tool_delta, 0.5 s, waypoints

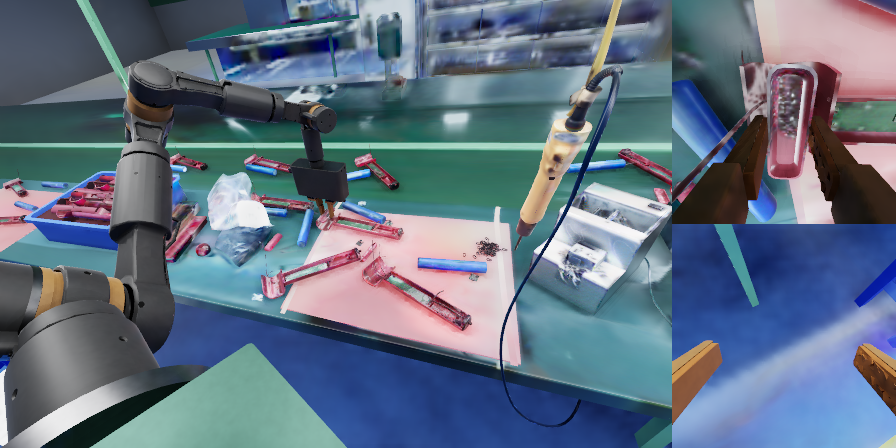R 651 785 -27, 49 75 44, 67 -1 -74, 72. L -103 513 712, 0 100 -1, 89 0 -46, 20. Base. Head 46 42. Camera 554, -9 61 78, 99 15 0

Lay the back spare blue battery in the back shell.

R500500500500500500500 L500499502500500501515
